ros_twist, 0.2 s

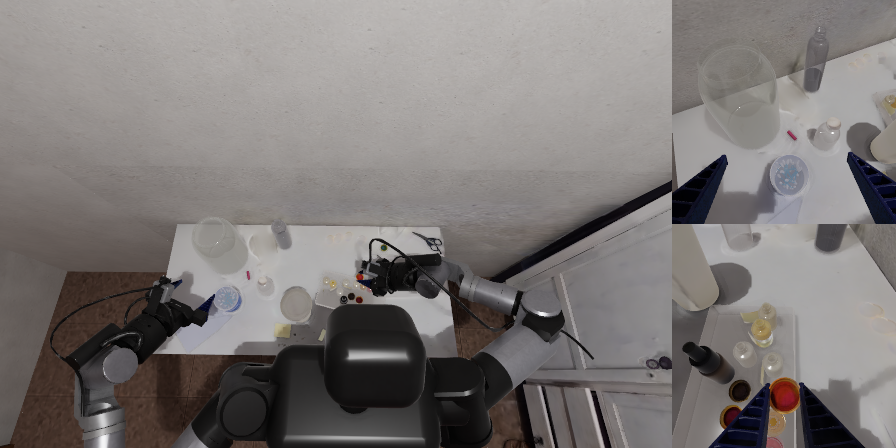R 336 -45 87, 16 75 -65, 98 -20 0, 26. L 245 418 291, 75 -31 -58, -38 -93 0, 103. Camera 47 31 1208, 40 1 -92, 1 -100 0

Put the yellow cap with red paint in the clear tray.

right_twist: {linear: {x: -0.125, y: -0.052, z: -0.014}, angular: {x: 0.03, y: -0.01, z: 0.03}}
right_gripper: {position: 0.015}
left_twist: {linear: {x: 0.000, y: 0.000, z: 0.000}, angular: {x: 0.00, y: 0.00, z: 0.00}}
left_gripper: {position: 0.103}
